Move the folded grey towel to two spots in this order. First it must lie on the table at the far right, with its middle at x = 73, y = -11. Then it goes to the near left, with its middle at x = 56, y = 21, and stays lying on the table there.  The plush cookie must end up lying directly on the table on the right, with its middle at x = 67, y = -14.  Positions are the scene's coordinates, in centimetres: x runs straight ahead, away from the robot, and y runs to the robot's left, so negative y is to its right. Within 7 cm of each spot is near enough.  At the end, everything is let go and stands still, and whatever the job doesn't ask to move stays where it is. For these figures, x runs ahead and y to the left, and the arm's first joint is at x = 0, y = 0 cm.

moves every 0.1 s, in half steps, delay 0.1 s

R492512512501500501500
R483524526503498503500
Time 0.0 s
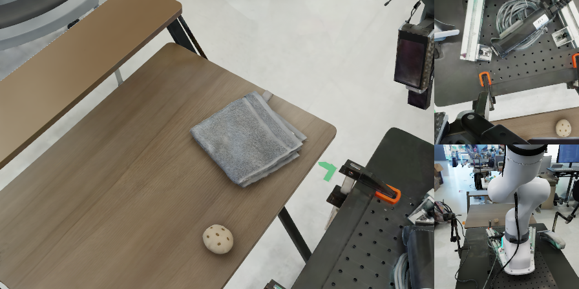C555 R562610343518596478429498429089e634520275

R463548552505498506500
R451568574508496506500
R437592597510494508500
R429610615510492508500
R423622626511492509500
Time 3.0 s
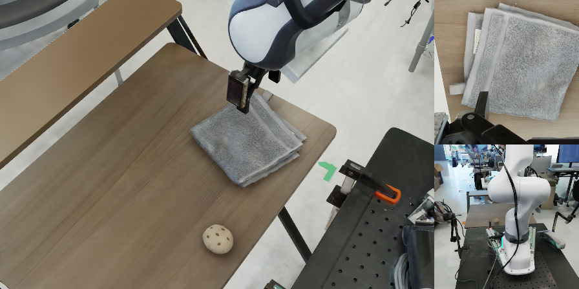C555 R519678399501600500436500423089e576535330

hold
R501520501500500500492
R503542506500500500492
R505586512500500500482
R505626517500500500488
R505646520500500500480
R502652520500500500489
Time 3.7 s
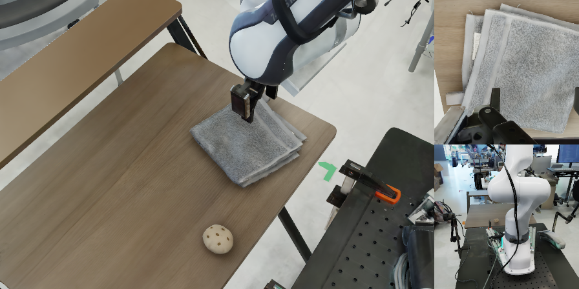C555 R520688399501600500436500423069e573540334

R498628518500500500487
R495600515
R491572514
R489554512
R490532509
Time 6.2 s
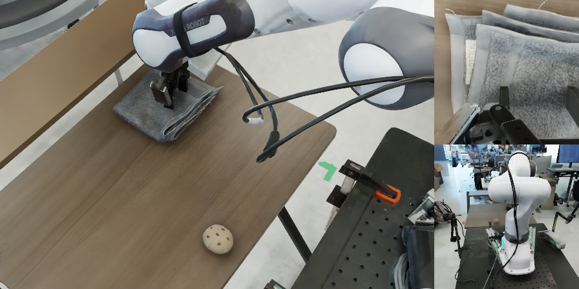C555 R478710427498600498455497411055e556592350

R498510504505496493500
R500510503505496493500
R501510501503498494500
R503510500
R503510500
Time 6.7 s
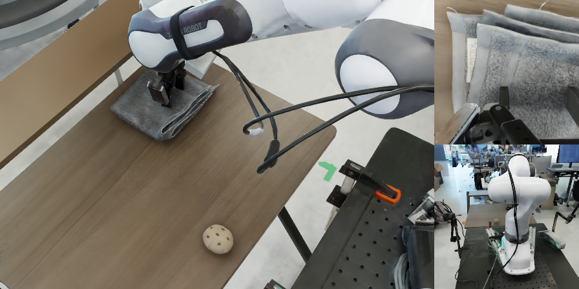C555 R477710428499600499458499409055e556595350

R504510499
R504510499
R504510499
R504510499
R504510499
R504482499
R504456499
R511414479501502499534
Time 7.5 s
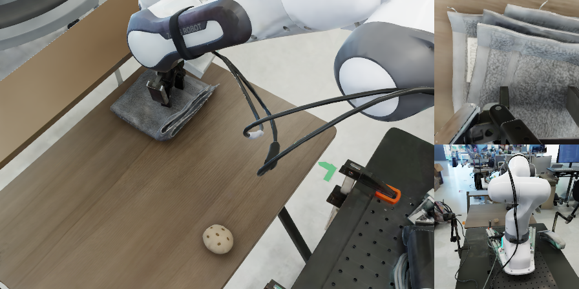C555 R477710428500600499458499409055e556595350

R518372460501502499534
R536372406500502497531
R556388356500504497522
R578424311499504496513
R600460280497504494500
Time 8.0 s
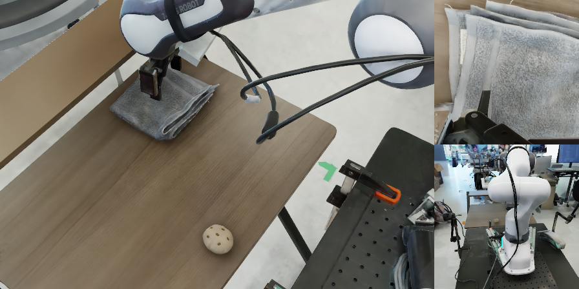C555 R474695422497600502459501409087e556578346

R627492256493506490500
R645510248493506490500
R646508255495506491500
R632490273499506496500
R616470288
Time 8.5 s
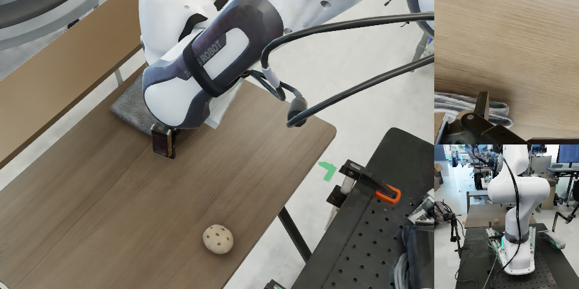C555 R485697386501600500459500409089e557555333

R608462297501506501500
R597460318501506501500
R592462339501506501500
R578464378501506501500
R568466409503506503500
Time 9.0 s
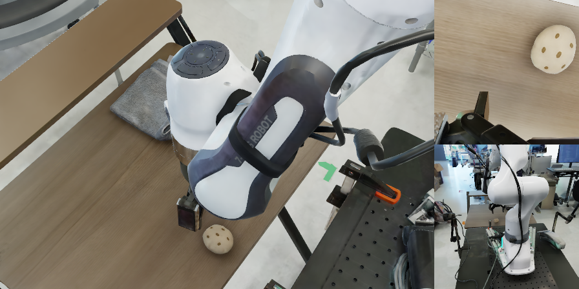C555 R496698353502600499460500408089e560542321

R554468446503508503500
R544470471503508503500
R536472486503508503500
R533474492503506503500
R532476493503506503500
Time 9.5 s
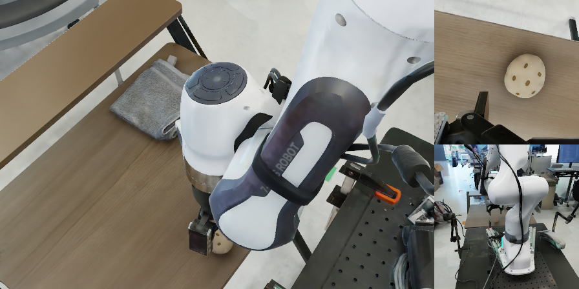C555 R500696345501600499459500409089e562538316

R532480493
R530484492
R524492494
R516498494
R506504497
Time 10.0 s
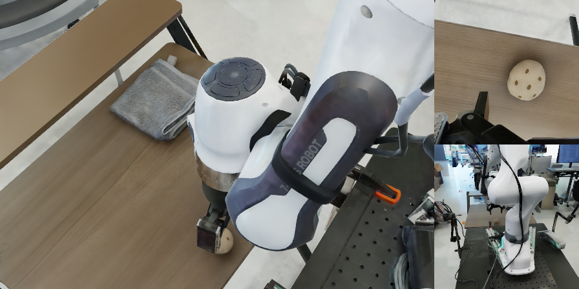C555 R504693344500600500457500410089e565535315

R500506500
R496508501
R494506503
R494506503
R494506503
R494506503
R494506503
R494506503
R496506501
R496504501
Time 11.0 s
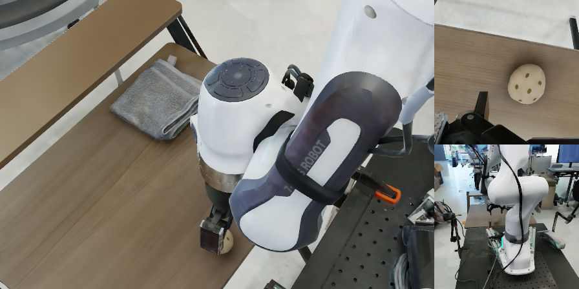C555 R504693344500600500457500410089e566535315

hold
hold
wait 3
R496514504
R488530511
R482560516500500500494
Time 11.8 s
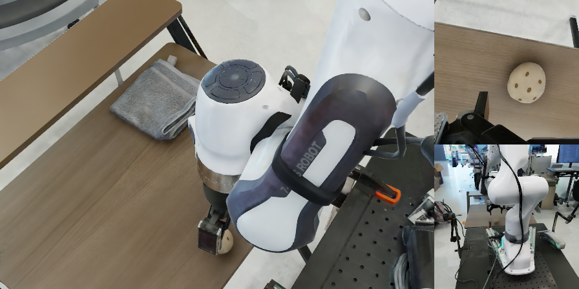C555 R503694344500600500457500410089e564536316

R478586517500500500494
R482592516499500499495
R487588512
R490572509
R491556508
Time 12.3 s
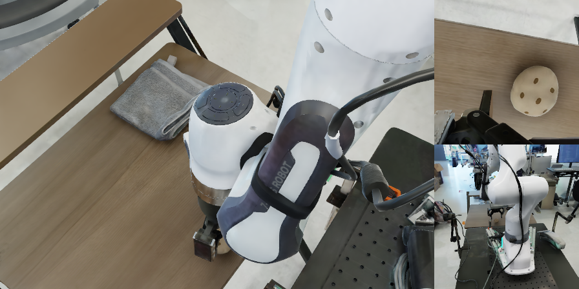C555 R502707346501600500457500410083e557545319

R493534507
R494518505
R494506505
R496500504
R498498504500500503460
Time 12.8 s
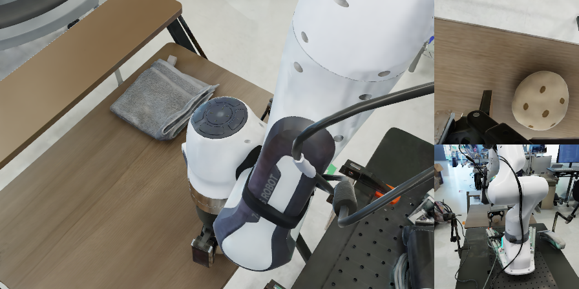C555 R500712346501600500457501410083e553550321

R501498501499500501460
R503500500500500500460
R503500497500498500460
R502500496500498500460
R502500496500498500460
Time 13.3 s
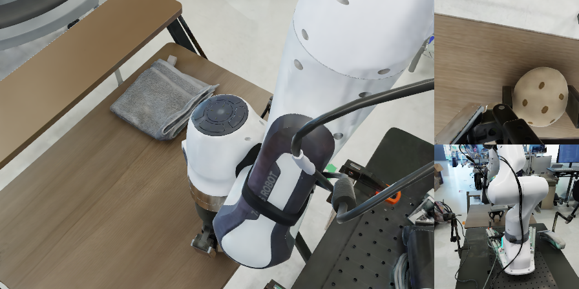C555 R500712347500600500456501410046e553550321

R502500496500498500460
R502500496500500500460
R502500496500500500460
R502500496500500500460
R502500496
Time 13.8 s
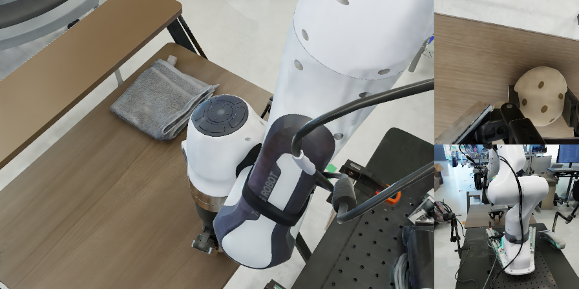C555 R500712347500600500457501410040e553549321

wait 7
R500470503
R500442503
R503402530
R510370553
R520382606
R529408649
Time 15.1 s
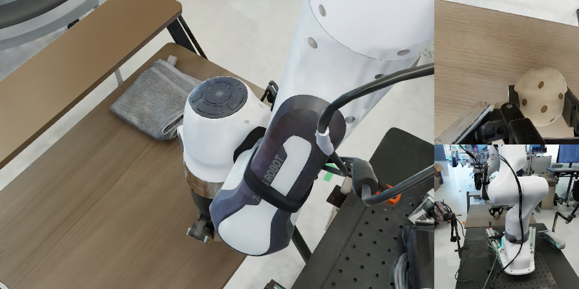C555 R498703351499600501457501410040e558545321

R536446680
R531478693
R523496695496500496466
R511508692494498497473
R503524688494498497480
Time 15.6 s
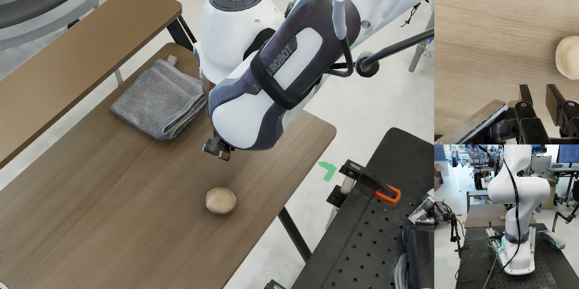C555 R505692383499600502456502410018e567541330

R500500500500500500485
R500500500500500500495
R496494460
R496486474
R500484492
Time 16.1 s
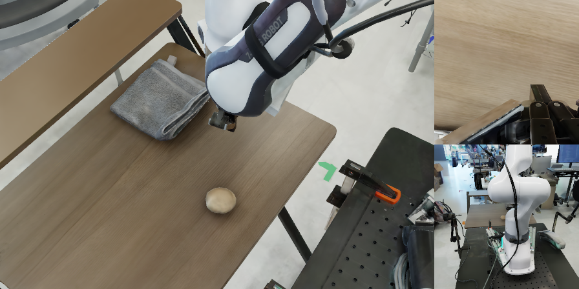C555 R506694394500600502458502409000e567546336

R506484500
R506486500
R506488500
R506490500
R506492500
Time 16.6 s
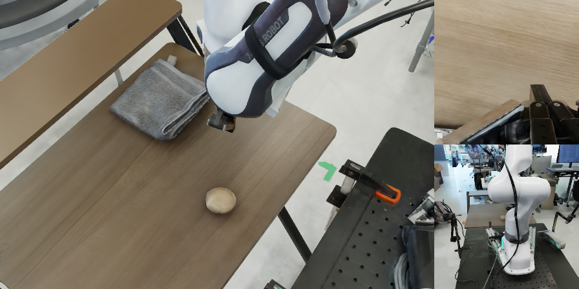C555 R506692394500600503458502409000e567545335

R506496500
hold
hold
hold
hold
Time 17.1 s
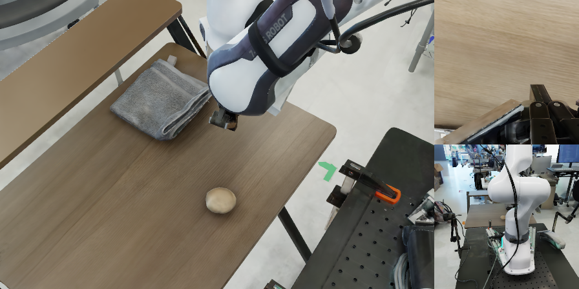C555 R507691394500600503456502410000e568544335

hold
R494502476499500499540
R493502450497500500540
R485500406497500500540
R478498371497500500540
R477494359497498500540
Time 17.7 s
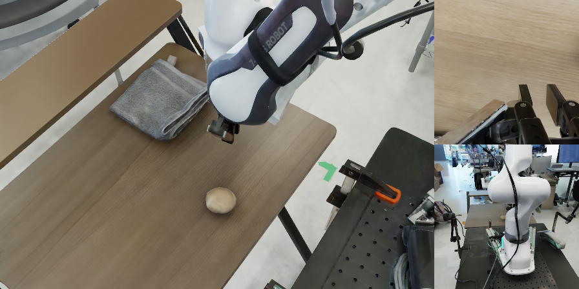C555 R506692387500600501456501410025e568543333

R479492360499498501540
R489490392499500501540
R494490422501500501540
R499490457501500501532
R500492482501500501523
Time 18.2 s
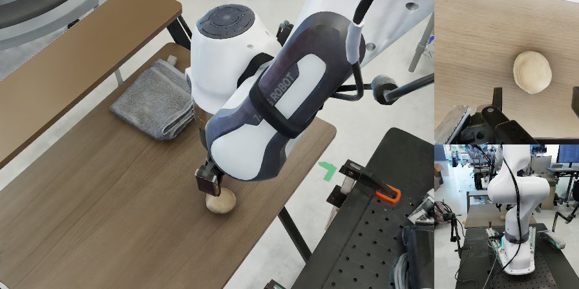C555 R502692365501600500457500410070e566539324

R500494494501500501514
R497496500501500501505
hold
hold
hold
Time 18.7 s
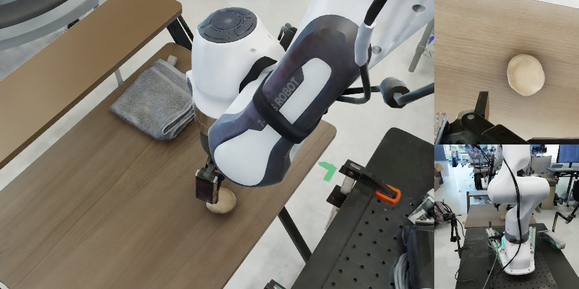C555 R503692364501600500457500410089e566538323

hold
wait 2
R497518503500496500500
R495536507500490500500
R491570511500484500494
R489602515500480500494
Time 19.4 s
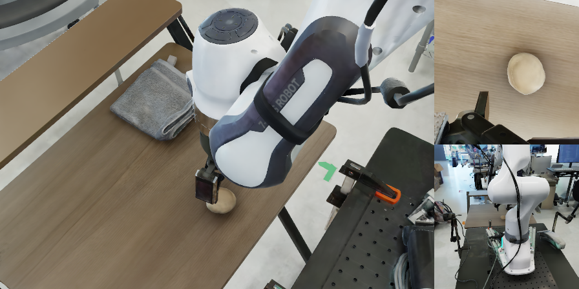C555 R502692364500600501458501409088e566539324

R488610516500482500495
R485608519497484500500
R485592519497488500500
R485576519499492501500
R485552516499494501500
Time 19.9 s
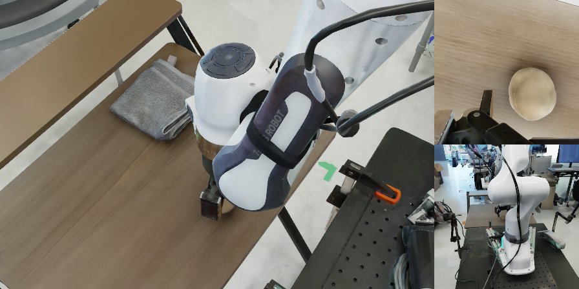C555 R503707364500600501463501407082e560547328

R485534513499494501500
R487522512499494501500
R487516512499494501500
R491516511499494501460
R492516510499494501460
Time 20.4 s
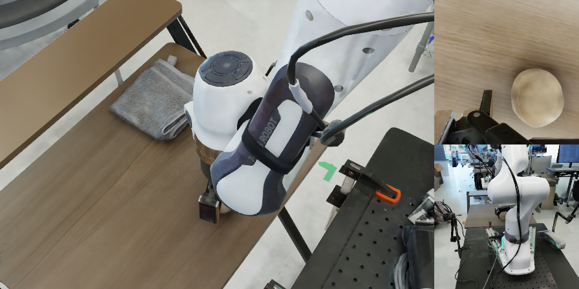C555 R502710365500600501464501407081e558551330

R494516508499494501460
R494514505500496500460
R496510501500498500460
R496504498500500500460
R499500499500500500460
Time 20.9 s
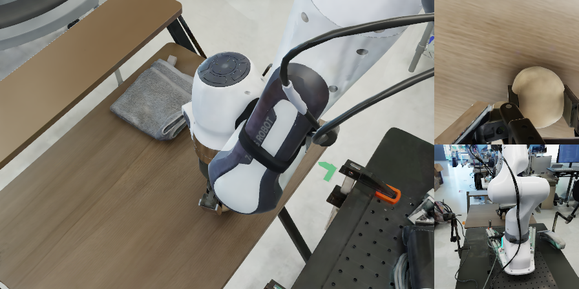C555 R501712366500600500466500406040e557553332

R499498499500500500460
R501498499500500500460
R501498499500500500460
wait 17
R501472501
R503446503500502500490
R507420534500504500490
R511402563499506499490
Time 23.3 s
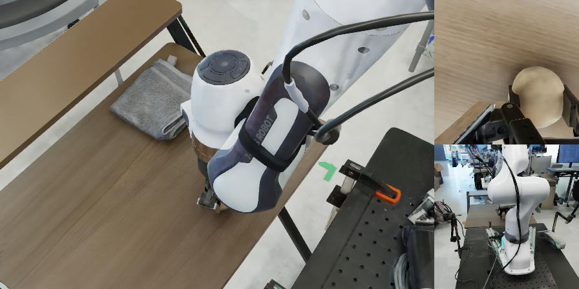C555 R500710367499600501466501406040e558552332

R519420602497508497490
R523444630496508496490
R518474645496508496490
R512496651494508497490
R503514653496508498490
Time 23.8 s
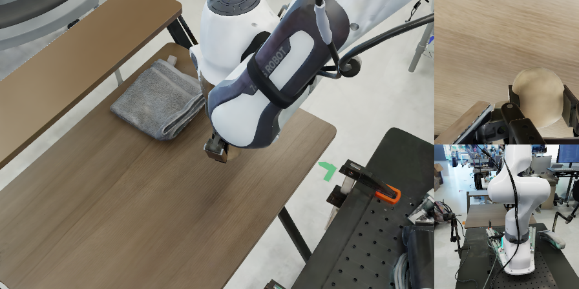C555 R504697387499600502463502407040e566546335

R498526653494508500490
R491556627494508500490
R486578601494508500490
R481586563494506500490
R478584533494504500490
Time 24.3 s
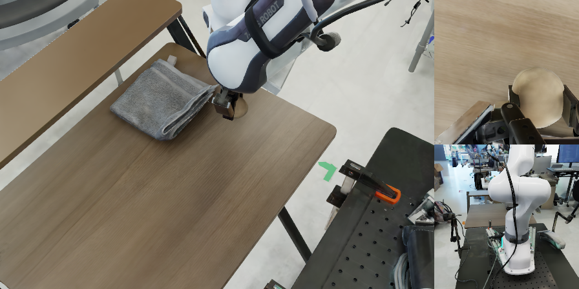C555 R508700411500600503459502409040e568555345

R478570517494504500490
R478556512
R481536512
R482524510
R484514509
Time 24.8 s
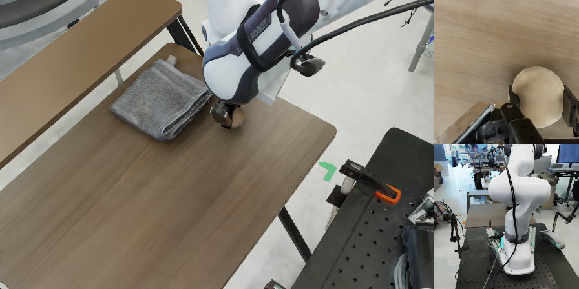C555 R507710413500600501458501409040e565564349

R485510508
R486510505
R486510505
R490510504
R494510503
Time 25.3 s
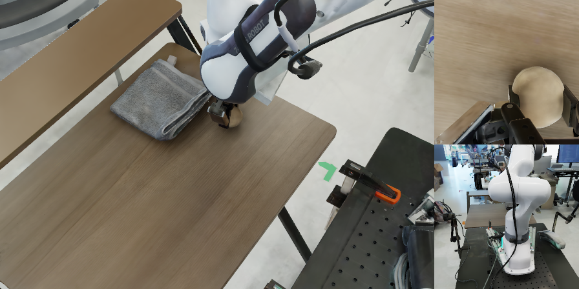C555 R506711414499600501457501410040e565565349

R497506500
hold
hold
hold
hold
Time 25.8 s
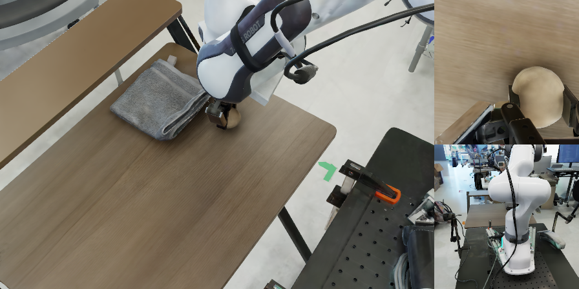C555 R505712414500600500457500410040e564567350

hold
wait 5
R503498500500500500534
R503498500500500500535
R503498500500500500535
R503498500500500500527
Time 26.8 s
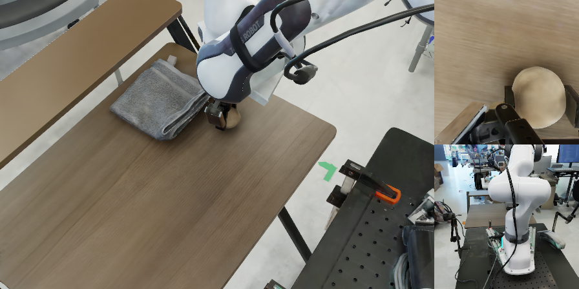C555 R505712414500600500457500410052e564567350

R503498500500500500518
R503498500500500500509
hold
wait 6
R501480499
R501462499
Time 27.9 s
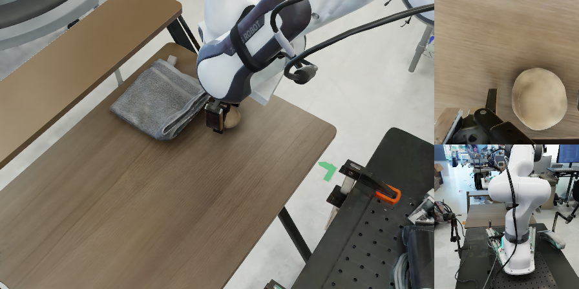C555 R505712414500600500457500410075e564566350

R491428502
R481400506
R438408524
R398428536
R364472547500500500481
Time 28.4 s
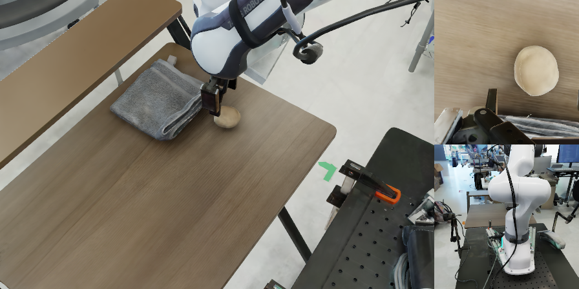C555 R502699417500600500457500410075e565562348

R344512557500502500481
R366562554500504500484
R390600551501506499494
R427610542503506500500
R453604534503506500500
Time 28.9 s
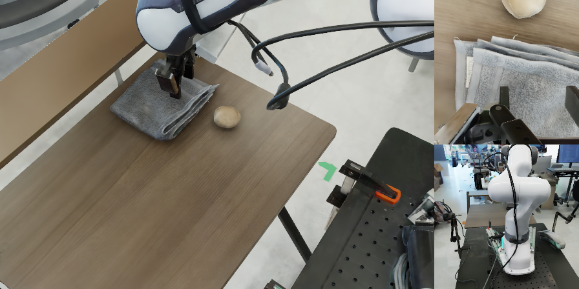C555 R482697422500600499460499409055e559574348

R469586528504506502500
R478568523503506500500
R481544520503506500500
R484528518503506500500
R484518515503506500500
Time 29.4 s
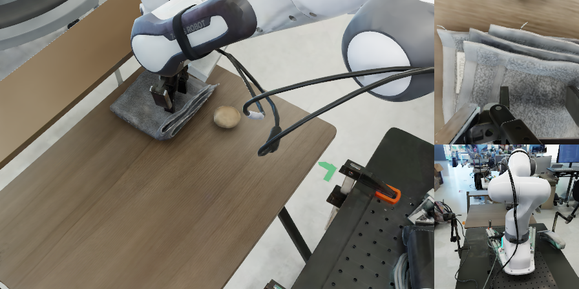C555 R479709424500600499460499409055e556589350

R487516512503506500500
R490516509503506500500
R491516508503506500500
R491514508503506500500
R491510508
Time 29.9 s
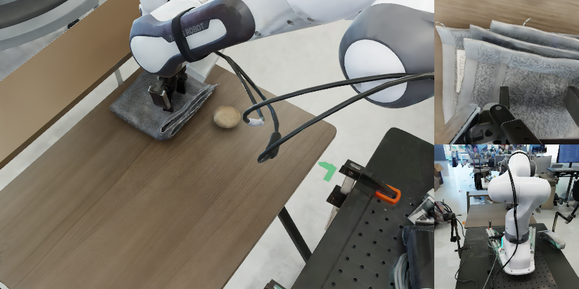C555 R478710425500600499458499409055e556591350

R493510507
R496510504
R500510503
R503510500
R503508500
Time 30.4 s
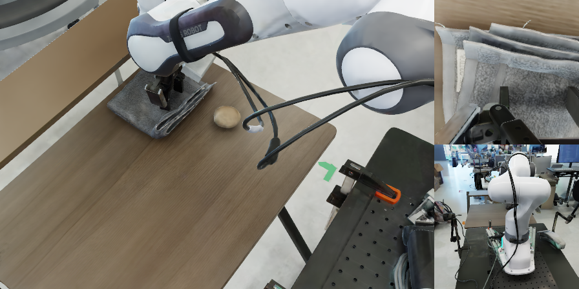C555 R477710426500600499456499410055e556593350

R504508499
R504508499
R504508499
R504508499
R504508499
R504508499
R494504487
R481500476
R463500453
R447500432
R434498403
R429496386
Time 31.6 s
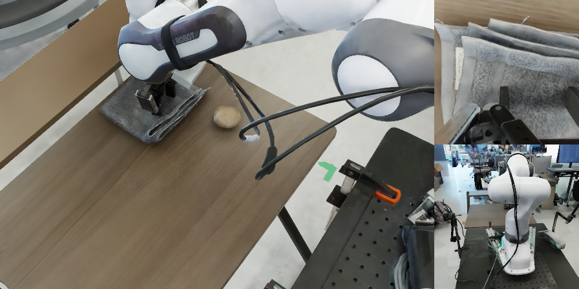C555 R471710421500600500456500410055e553593347

R436492372
R446490363
R466490355
R481490350
R499490347
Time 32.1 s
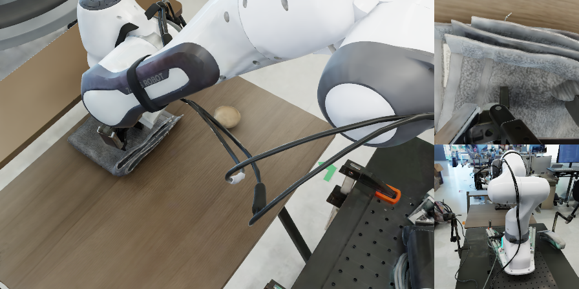C555 R456710399499600501457500410055e547590338

R514488342
R531488340
R542488338
R558488337
R566488338
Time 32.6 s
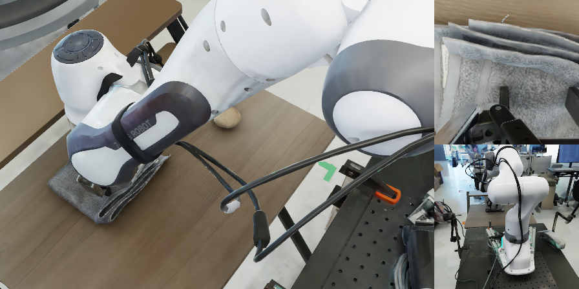C555 R452710373498600501456500410055e543578329

R578488338
R586488342
R593488346
R600488351
R597488369
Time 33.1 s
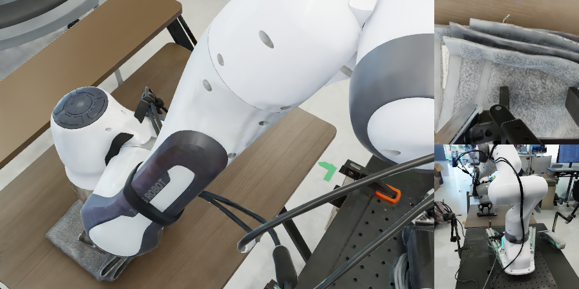C555 R457710347498600500456500410055e542567319

R596488386
R587484414
R575482437
R563482465
R551482481
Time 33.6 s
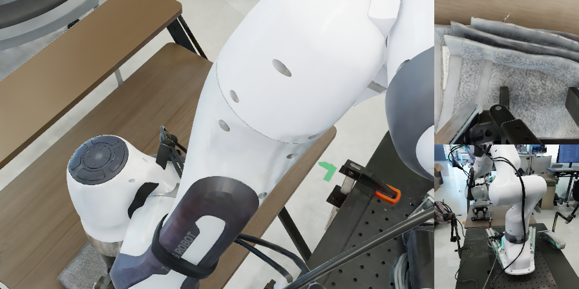C555 R465710329499600500456499410055e543559311

R543482494
R536482498
R534482499
R533482497
R531482499
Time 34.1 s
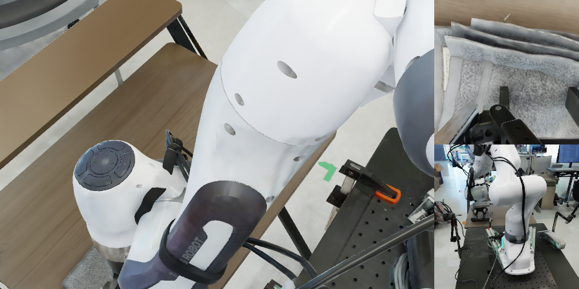C555 R467710327500600500456500410055e544558310

R526484498
R519488497
R511494498
hold
R497504500
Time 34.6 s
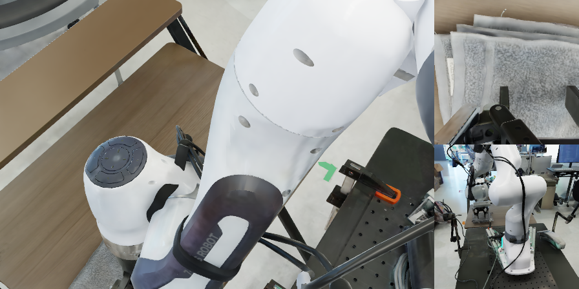C555 R471707327500600500457500410055e546554310

R496506501
R493506501
R493506501
R493506501
R493506501
